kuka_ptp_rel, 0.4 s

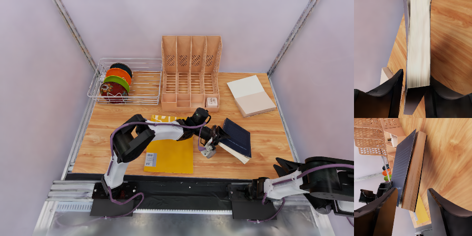R joints -103 97 41 -84 -60 -57, 107 -415 115, 92 19 -34, -32 -11 -94, 44. L joints -55 120 74 17 54 87, 215 -202 118, -36 -88 -29, -34 42 -84, 24. Camera -108 14 855, 51 2 -86, 1 -100 -1

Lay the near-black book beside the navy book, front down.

R: PTP_REL {A1 0.15, A2 -0.08, A3 0.04, A4 0.02, A5 0.03, A6 0.44}
R: GRIP(43.3)
L: PTP_REL {A1 -4.67, A2 7.88, A3 3.88, A4 5.37, A5 -5.61, A6 8.25}
L: GRIP(0.0)
